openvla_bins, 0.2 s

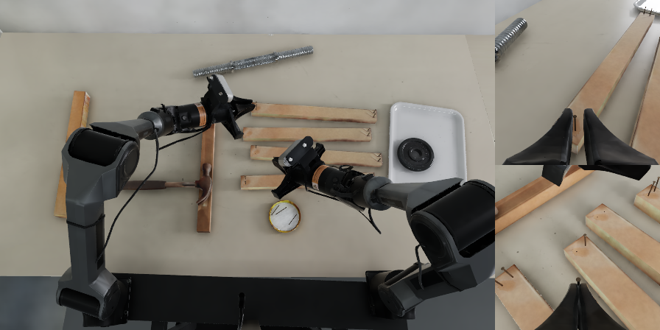R 75 -6 834, -60 -25 76, 67 -67 32, 0. L 2 -154 893, 83 -23 51, 44 84 -32, 9. Camera 851, 0 -34 -94

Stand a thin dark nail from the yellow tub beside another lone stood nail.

126 126 133 131 126 121 0 128 128 128 128 128 128 19
